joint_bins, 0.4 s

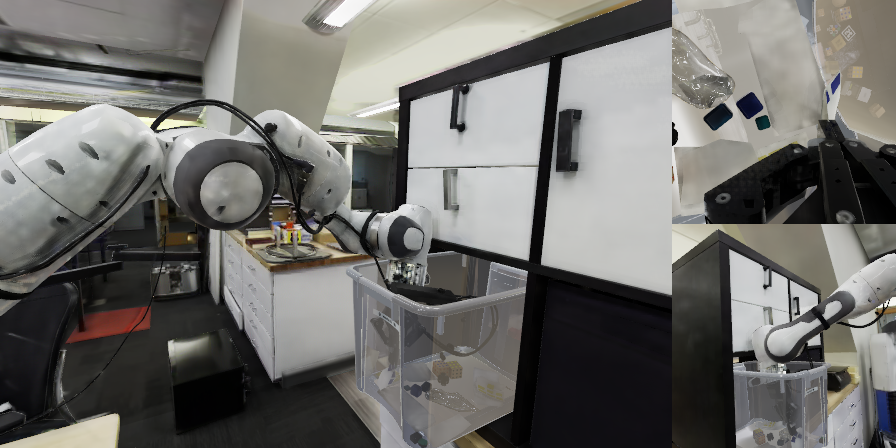R joints -5 49 18 -74 -18 106 -56, 677 63 139, -23 -11 -97, -92 35 18, 1. Camera 227 -454 542, 49 86 -15, 87 -49 2

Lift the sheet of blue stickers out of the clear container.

116 110 132 96 129 176 112 1
